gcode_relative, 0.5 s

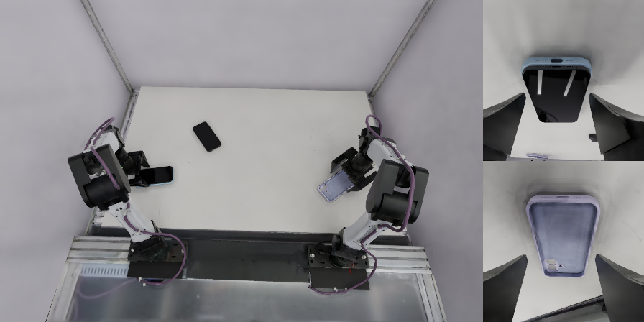R 277 -356 41, 10 -3 -99, -81 -59 -6, 89. L 278 410 28, -2 0 -100, 98 18 -2, 85. Camera -168 14 949, 49 2 -87, 3 -100 0

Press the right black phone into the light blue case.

T1 G91 G1 X0.0 Y0.0 Z0.0 A0.0 B0.0 C0.0 S89.7
T2 G91 G1 X7.9 Y-5.0 Z27.7 A1.9 B-4.5 C-2.0 S85.8
